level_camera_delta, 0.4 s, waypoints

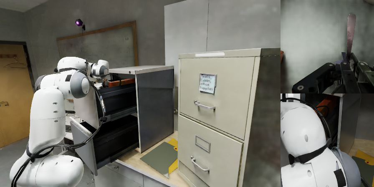R -334 343 1061, -19 98 -10, -86 -11 50, 6. Camera 760, -1 24 97, 100 5 0

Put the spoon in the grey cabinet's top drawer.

R496518501503499503494
